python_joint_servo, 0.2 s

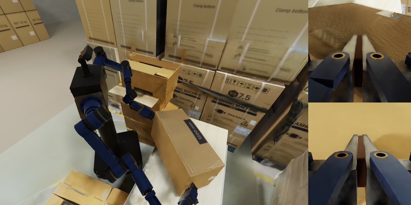R joints 115 -65 -49 27 107 10, 490 -723 236, 56 51 -65, -71 -11 -70, 0. L joints -8 118 -49 131 -72 -24, 419 -157 228, 71 -14 -69, 70 19 68, 0. Camera 195 -957 1150, 18 73 -66, 97 -24 0
right.servo_j([2.012, -1.141, -0.860, 0.480, 1.870, 0.174])
right.gripper.move(0.000)
left.servo_j([-0.142, 2.064, -0.853, 2.287, -1.259, -0.415])
left.gripper.move(0.000)

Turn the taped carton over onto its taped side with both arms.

right.servo_j([1.997, -1.122, -0.904, 0.508, 1.939, 0.202])
left.servo_j([-0.229, 2.038, -0.928, 2.220, -1.288, -0.443])
